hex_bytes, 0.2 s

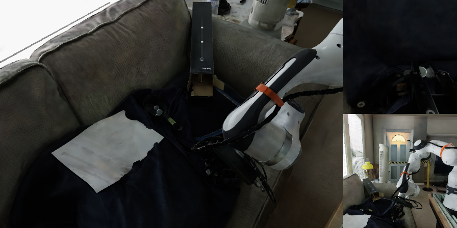R 118 759 440, -50 86 -5, -70 -37 62, 17. Camera 818, 0 74 67, 100 0 0

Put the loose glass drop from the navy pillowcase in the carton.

8027FF807800800800FF1
